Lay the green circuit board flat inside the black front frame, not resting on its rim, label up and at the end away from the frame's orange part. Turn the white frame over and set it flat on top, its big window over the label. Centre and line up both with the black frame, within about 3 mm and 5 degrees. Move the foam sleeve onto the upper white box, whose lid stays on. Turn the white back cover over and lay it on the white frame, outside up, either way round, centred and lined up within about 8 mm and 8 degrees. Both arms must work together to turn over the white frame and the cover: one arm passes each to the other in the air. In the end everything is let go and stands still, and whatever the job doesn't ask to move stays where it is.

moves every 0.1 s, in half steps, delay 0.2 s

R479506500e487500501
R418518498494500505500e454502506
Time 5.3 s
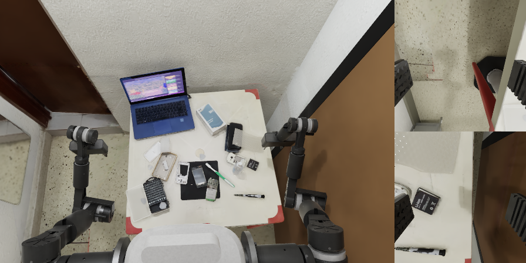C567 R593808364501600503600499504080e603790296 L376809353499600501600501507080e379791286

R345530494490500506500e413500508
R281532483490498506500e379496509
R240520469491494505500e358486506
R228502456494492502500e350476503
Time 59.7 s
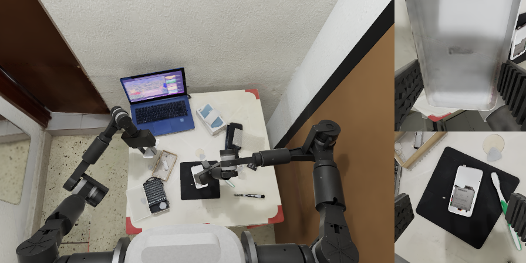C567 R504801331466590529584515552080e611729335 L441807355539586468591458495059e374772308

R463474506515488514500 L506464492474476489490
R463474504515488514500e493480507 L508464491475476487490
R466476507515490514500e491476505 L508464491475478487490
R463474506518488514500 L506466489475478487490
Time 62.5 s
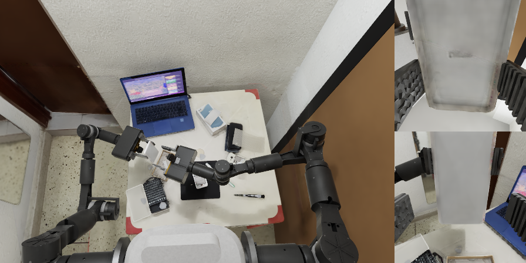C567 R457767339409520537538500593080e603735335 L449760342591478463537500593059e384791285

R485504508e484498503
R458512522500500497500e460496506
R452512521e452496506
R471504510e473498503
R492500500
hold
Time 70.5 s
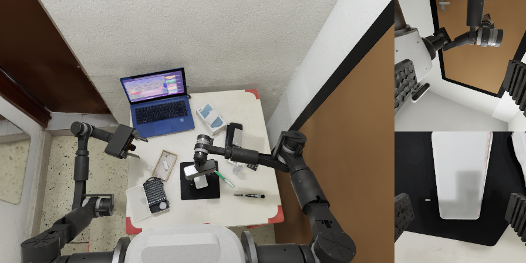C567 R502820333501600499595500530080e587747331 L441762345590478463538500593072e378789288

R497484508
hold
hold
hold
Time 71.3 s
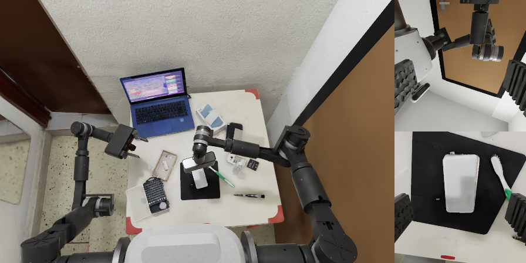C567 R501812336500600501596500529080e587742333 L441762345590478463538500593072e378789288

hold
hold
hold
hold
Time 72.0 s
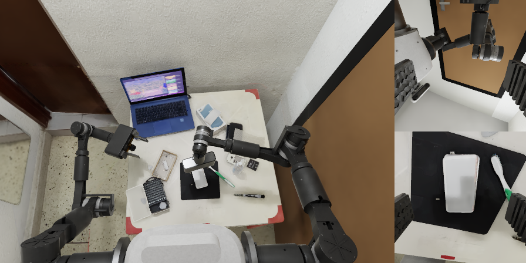C567 R501812336500600500596500529080e587742333 L441762345590478463538500593072e378789288

done
